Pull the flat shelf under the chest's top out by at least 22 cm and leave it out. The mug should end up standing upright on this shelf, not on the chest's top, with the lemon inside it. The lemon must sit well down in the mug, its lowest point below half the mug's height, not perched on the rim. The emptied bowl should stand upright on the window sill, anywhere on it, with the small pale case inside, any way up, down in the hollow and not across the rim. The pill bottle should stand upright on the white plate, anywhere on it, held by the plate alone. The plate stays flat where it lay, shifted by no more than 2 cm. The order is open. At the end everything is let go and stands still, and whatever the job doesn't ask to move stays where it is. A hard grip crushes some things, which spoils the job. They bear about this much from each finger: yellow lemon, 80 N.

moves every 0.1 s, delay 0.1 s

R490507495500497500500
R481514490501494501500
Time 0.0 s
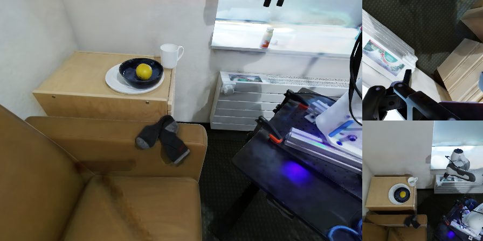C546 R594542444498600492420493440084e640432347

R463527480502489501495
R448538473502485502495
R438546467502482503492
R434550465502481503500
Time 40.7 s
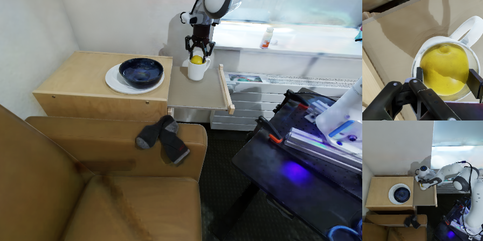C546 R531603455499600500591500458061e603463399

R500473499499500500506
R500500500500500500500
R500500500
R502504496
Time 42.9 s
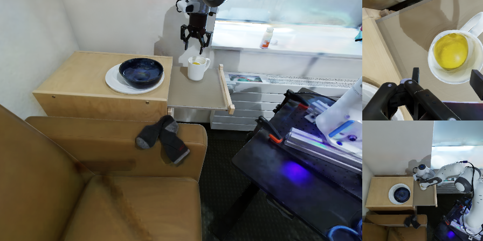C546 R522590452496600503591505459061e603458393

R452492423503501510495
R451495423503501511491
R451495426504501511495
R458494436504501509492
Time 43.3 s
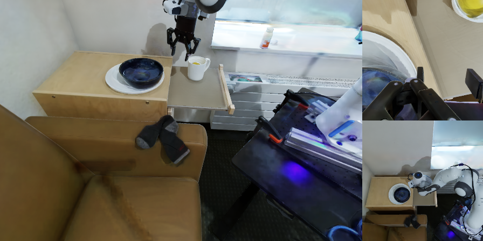C546 R506590431487599505590514459054e598456387

R463493445505501508500
R474492460505501507495
R482492471504501506500
R493493485503501504500
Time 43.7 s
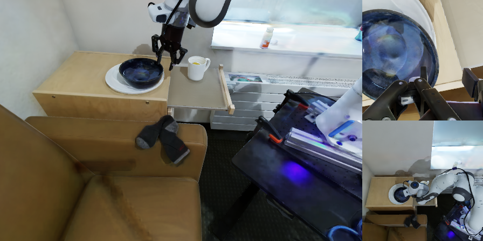C546 R492590413479597508589522460048e592456381

R502493496502501502500
R506493502
R507493504
R507493502
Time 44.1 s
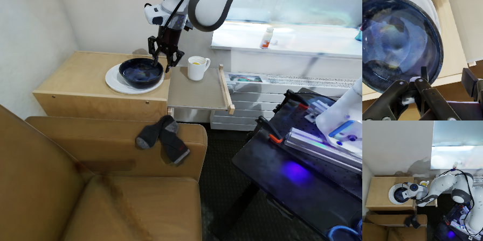C546 R490590410478597509588524460047e591456379

R506493501
R506493500
R506495499
R504497499
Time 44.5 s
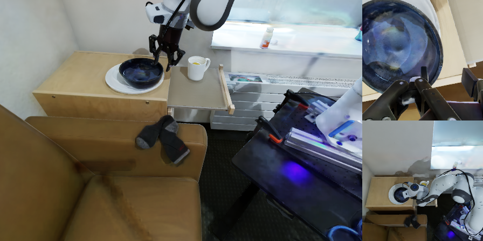C546 R491589411477597510588525459047e591455378

R502499499
hold
hold
R498502501
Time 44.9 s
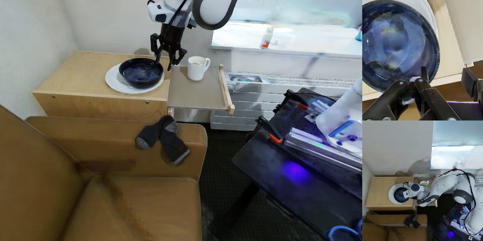C546 R492588411477597511588525459047e592455378

R498502501
R498502501
R498501501
R498501501
R498501501
R498501501
R498501501
R498501501
R498501501
R498501501
R498501501
R498501501
R496511502
R495521503
R492533504
R490542504
R488540503
R488534502
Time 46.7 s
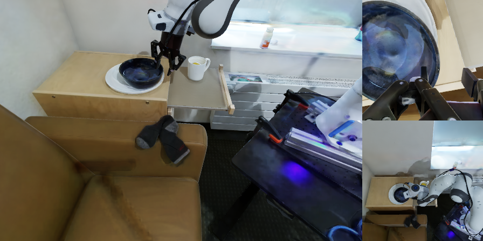C546 R492596412477597510588525459047e589458381

R490521501
R492509501
R495501501
R497497501
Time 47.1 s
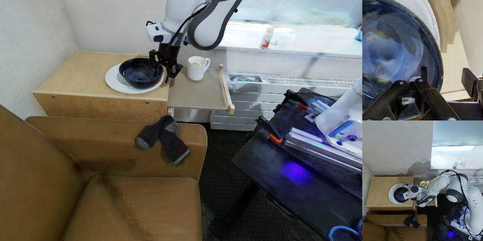C546 R490604412477597509588525459047e584464383

R498497500
R499498499
hold
hold
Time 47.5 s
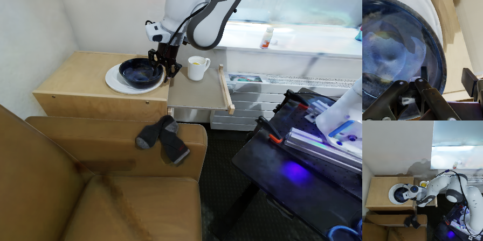C546 R489603413476597510588526459047e584464383

R501498500
R502498501
R502498501
R502498501
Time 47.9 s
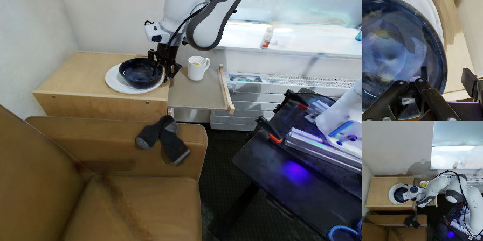C546 R488603412477597510588526459047e584464382

R502498500
R502498500
R502498500
R502499500
R502500499
R503500499
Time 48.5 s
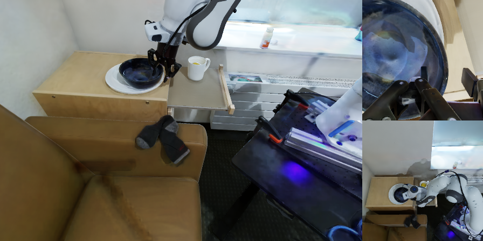C546 R488603413477597511588526459047e584464382

R502500499
R502500499
hold
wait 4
R501500499500500501460
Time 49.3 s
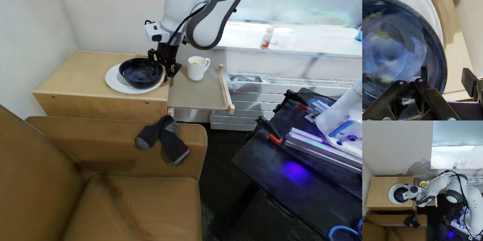C546 R489603413477597511588525459047e584464382

R501500499500500501460
R501500499500500501460
R500499500500500501469
R499499500500500501483
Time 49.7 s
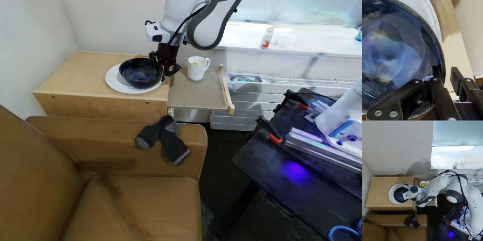C546 R489603413477597511588525459010e584464382

R500501500500500500491
R500501500500500500491
R500501500500500500491
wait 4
R500487500
R500474500
R502452500
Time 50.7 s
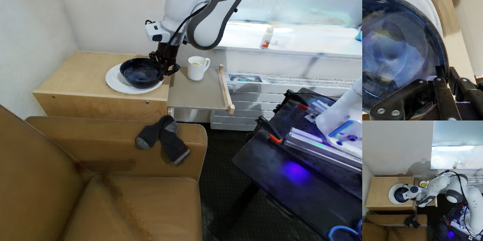C546 R489603413477597511588525459010e585463382

R502432501
R512420504500502501491
R523417507501504501491
R546433510501507501491
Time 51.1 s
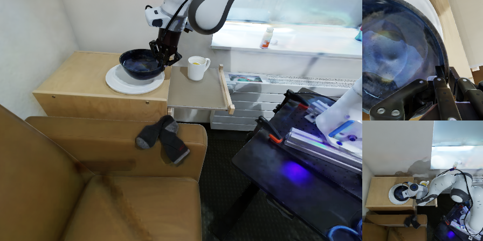C546 R491589413478597511587525457010e591456379

R564449513500509501491
R579468514500511501491
R585478517500513501491
R585483518501514502491
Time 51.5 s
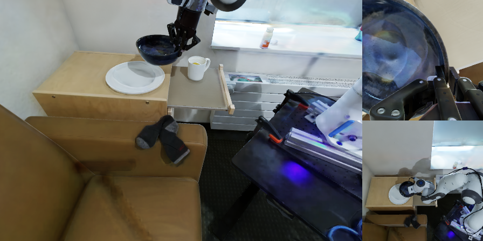C546 R513578419481597514581523446010e606443372

R582483519501514503491
R580481520502513504491
R579479522503513504491
R580478524504513504491
